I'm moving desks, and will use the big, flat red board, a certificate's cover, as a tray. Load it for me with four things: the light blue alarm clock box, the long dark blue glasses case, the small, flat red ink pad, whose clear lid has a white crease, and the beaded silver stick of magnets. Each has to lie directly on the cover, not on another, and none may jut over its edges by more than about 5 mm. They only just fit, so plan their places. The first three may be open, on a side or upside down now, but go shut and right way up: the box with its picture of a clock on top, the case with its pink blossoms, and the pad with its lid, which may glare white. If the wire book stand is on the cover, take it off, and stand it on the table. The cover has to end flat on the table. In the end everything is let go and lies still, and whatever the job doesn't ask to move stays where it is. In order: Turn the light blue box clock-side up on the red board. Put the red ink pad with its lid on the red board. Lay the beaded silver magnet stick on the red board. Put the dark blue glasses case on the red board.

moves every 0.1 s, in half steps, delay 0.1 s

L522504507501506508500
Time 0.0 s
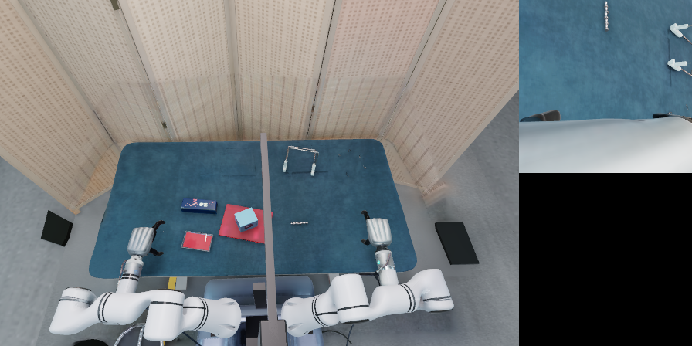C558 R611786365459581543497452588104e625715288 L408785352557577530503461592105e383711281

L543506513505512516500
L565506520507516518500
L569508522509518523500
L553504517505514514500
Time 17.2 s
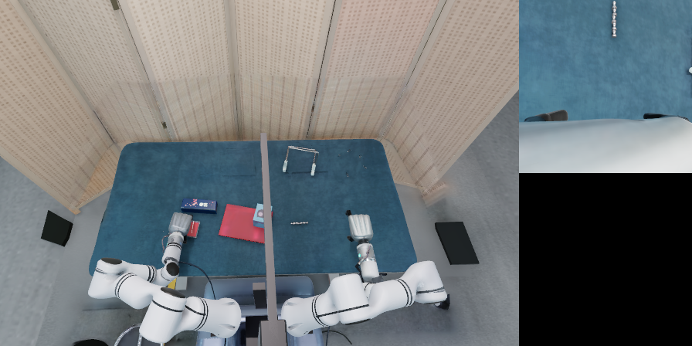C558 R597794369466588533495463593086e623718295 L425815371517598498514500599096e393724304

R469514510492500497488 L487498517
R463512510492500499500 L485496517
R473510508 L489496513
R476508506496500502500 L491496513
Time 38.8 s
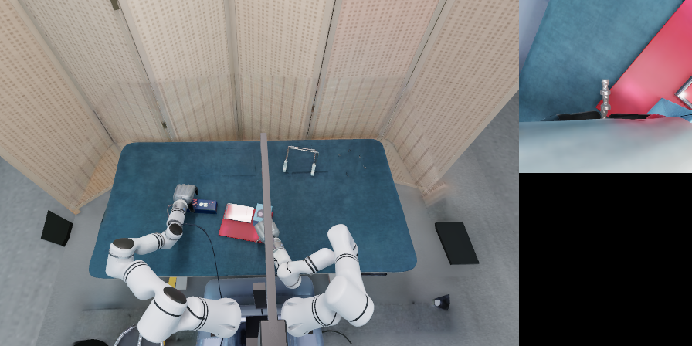C558 R509807362486599491450501587009e574740332 L431809403535594498507499600081e401721317

R429508511498486502494e451482519
R431512518500488500494e447482519
R430510522500486498494
R429510519498488500494
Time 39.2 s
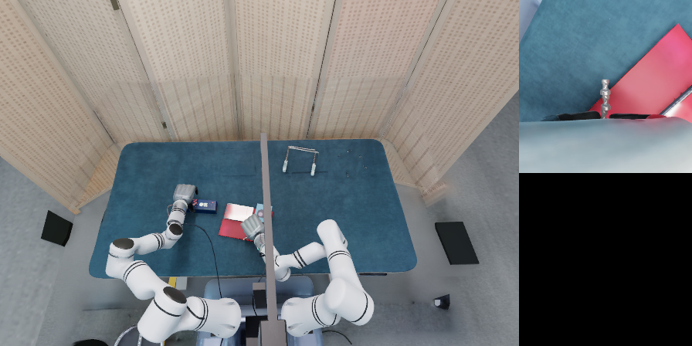C558 R495809366486598490442501582009e565737335 L431809403535594498507499600081e401721317

R430512522500488502494
R431512520500488500494
R431514520498490500494e442480504
R429514519498488502494e440478502
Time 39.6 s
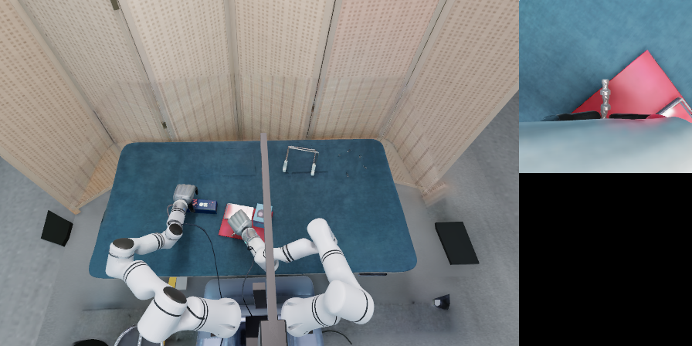C558 R480811372486598488436501577009e555735336 L431809403535594498507499600081e401721317

R435512520500488498494
R445524515500490498494
R449536509498492500494
R472538500
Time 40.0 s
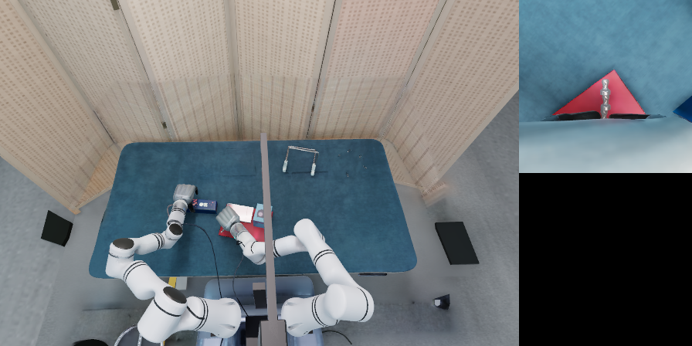C558 R468815377488599488431501572009e545734335 L431809403535594498507499600080e401721317

R488534495
R502524498e486496497
R510514503e492486505
R506504506
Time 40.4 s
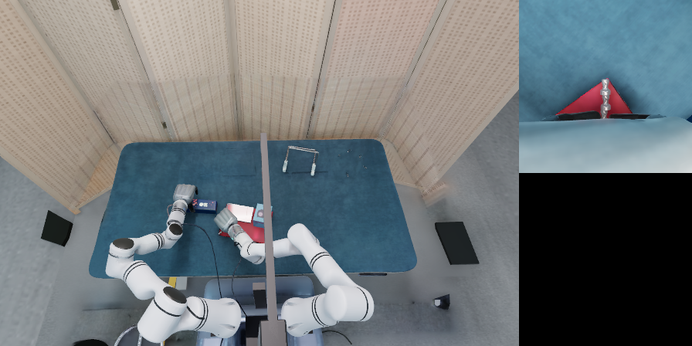C558 R468820376487598486431501572009e542735333 L431809403535594498507499600080e401721317

R504504504
R500506498500498500516
R500506496500498500516
R502506496498500500510
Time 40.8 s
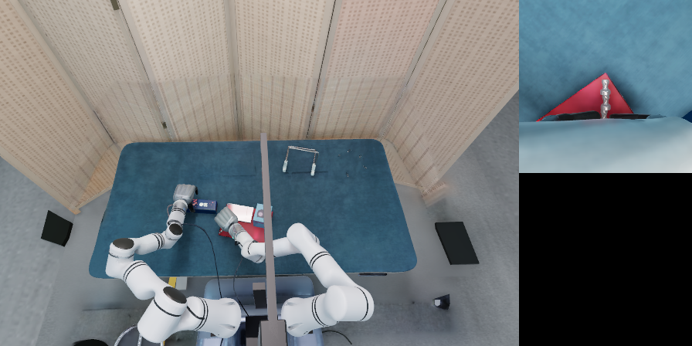C558 R468820378488598488430500571013e542734333 L431809403535594498507499600080e401721317

R502504496498500500505
R502504496
hold
hold
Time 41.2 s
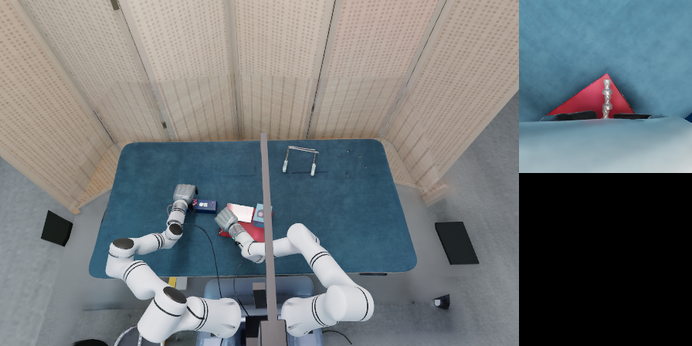C558 R468820377488598487430501571017e542734333 L431809403535594498507499600080e401721317

R506480496
R514458495502502502500
R540454499504506504500e528462530
R560460496504510504500e538466529
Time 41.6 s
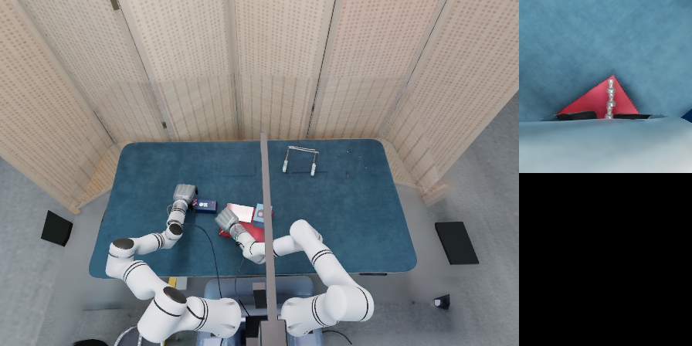C558 R470816375487598487430500572017e545732336 L431809403535594498507499600080e401721317

R560468498506508500500
R559472494506508504500
R565476488506508504500
R567480490506508504500
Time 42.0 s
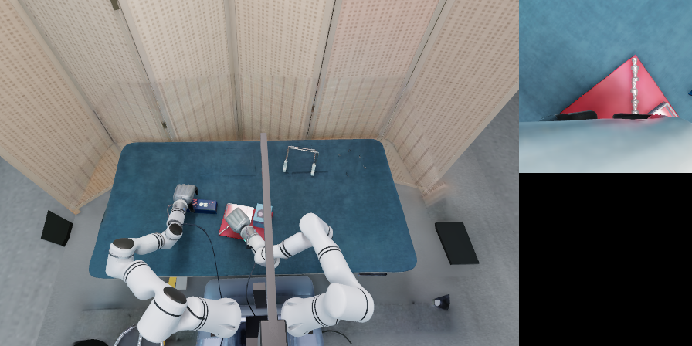C558 R482810373483598491434496575017e553728339 L431809403535594498507499600080e401721317

R546486495504506504500
R538488496504506502500
R536486494504506502500
R534488496
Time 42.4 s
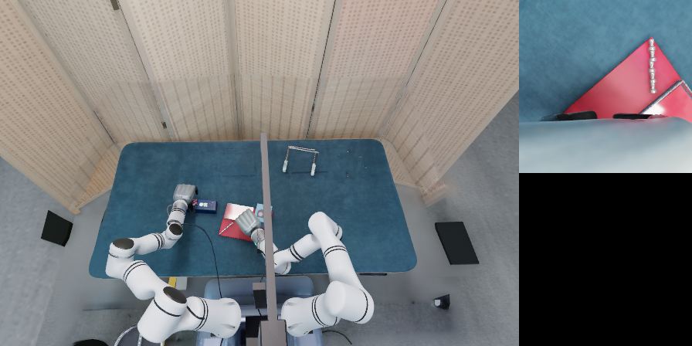C558 R492807370481598494438492578017e560728340 L431809403535594498507499600080e401721317

R528490498502504502500
R524492500
R518494497
R516494499502502500500
